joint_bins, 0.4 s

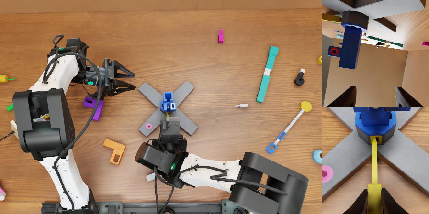R joints 65 101 43 -10 39 58, 241 4 39, 71 2 -70, 1 -100 -1, 13. L joints 4 122 86 -60 66 -93, 389 119 133, 1 -92 -40, 99 8 -15, 43. Camera 21 36 913, 34 -1 -94, -2 -100 0

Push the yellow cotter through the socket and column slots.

126 129 129 129 127 126 1 128 128 128 128 128 128 113
